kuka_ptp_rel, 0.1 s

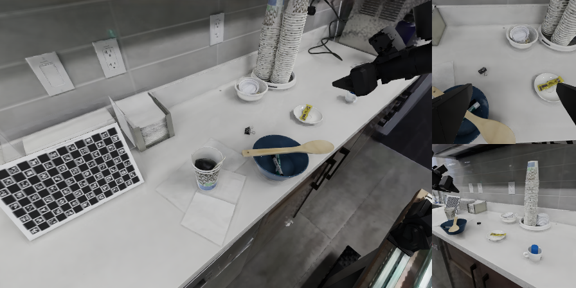R joints 0 78 101 -61 1 0, 355 -5 299, 78 -2 -62, -2 -100 1, 86. Camera 177 579 575, 53 -44 -73, -62 -78 2

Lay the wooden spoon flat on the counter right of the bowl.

PTP_REL {A1 0.32, A2 0.99, A3 -0.16, A4 -1.05, A5 -1.40, A6 -3.01}
GRIP(47.0)
